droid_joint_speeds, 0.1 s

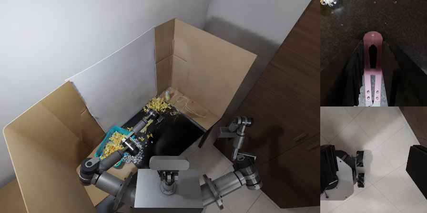R joints 136 -71 -55 -107 13 148 -6, 342 -439 124, 0 0 -100, 2 -100 0, 72. L joints 7 108 -87 -27 -9 65 5, 591 31 5, 30 -32 -90, -73 -69 0, 18. Camera -163 24 1342, 55 2 -83, 1 -100 -1

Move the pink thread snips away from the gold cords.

[0.00, 0.00, 0.00, 0.00, 0.00, 0.00, 0.00, 0.00, -0.01, 0.00, 0.00, -0.04, 0.00, 0.02, 0.00, 1.00]
